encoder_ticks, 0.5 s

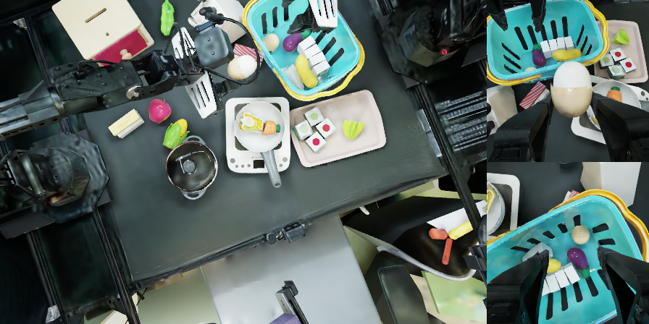R joints -23 -18 34 9 46 -14, 111 -137 187, 8 48 -88, 98 -21 -3, 51. L joints 5 -7 28 -11 18 14, 35 5 217, 0 -78 -63, -100 0 0, 37. Camera -175 61 859, 7 -1 -100, -36 -93 -1
1789,1838,2430,2147,2573,1894,51,2109,1968,2367,1918,2257,2212,37

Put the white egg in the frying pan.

1920,1801,2412,2239,2384,1821,51,2109,1968,2367,1918,2257,2212,0
